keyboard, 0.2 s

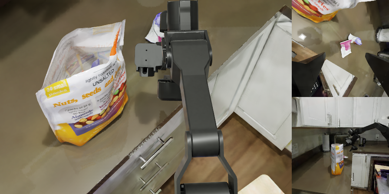R 51 800 512, -12 83 54, 3 -54 84, 86. Camera 988, 0 89 45, 100 0 0

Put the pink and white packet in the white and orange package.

> d13 f28 w42 i1 q5 l9
